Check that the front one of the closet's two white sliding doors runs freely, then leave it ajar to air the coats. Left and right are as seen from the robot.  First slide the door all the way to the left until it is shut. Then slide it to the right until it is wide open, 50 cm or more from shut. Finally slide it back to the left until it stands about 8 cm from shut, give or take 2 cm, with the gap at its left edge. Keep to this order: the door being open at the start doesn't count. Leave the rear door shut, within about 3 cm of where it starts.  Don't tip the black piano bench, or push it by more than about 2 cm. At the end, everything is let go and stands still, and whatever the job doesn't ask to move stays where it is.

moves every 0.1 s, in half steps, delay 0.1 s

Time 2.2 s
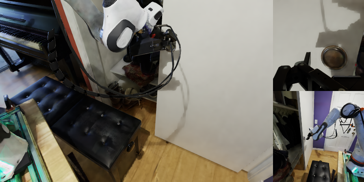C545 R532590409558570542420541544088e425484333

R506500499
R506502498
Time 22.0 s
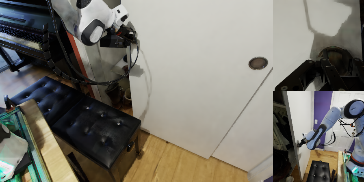C545 R486598446541572556412514546032e414485345

R387454597521500517500
R387454597520500515500
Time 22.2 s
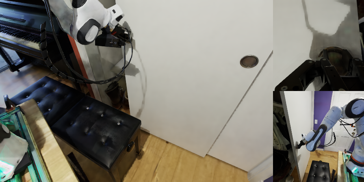C545 R479598450538572558412510546032e412484346

R389452596520500515500
R391452595520502515500
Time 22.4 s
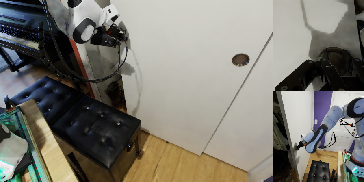C545 R473598453536572559412506547032e410484347

R391450595521502517500
R393452594519502518500
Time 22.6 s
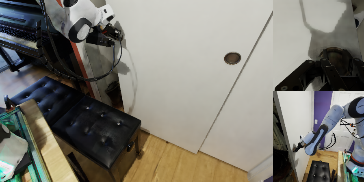C545 R466598457533572560412501547032e409484348

R395452595519500518500
R398456596518500516500
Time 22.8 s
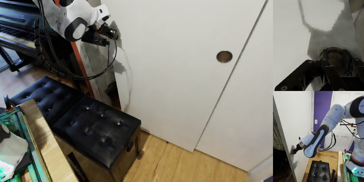C545 R459598461530572562412497547032e407484349

R400458597516500517500
R407464597516502517500
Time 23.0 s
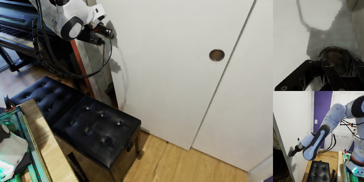C545 R452597464528572564412493547033e405484350

R429466587514502513500
R438470583513502514500
